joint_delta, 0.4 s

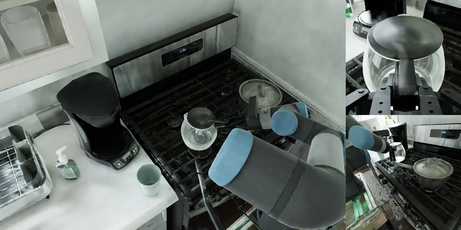R joints -251 -120 149 -87 -36 -128, 359 -23 181, 66 55 -50, 64 -77 0, 20. Camera -59 516 991, 53 -38 -75, -58 -81 0

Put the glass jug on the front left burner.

R500509507486499500480
